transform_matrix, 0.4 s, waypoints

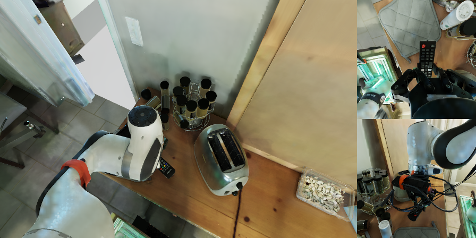R 349 207 105, -1 1 -100, 98 -19 -1, 44. Camera 197 7 853, 41 25 -88, 51 -86 0
matrix: 0.193 0.981 -0.006 0.349 0.981 -0.193 0.007 0.207 0.006 -0.007 -1.000 0.105; gripper: 0.044

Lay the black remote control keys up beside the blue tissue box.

matrix: 0.115 0.993 -0.006 0.319 0.993 -0.115 -0.003 0.139 -0.004 -0.005 -1.000 0.139; gripper: 0.005
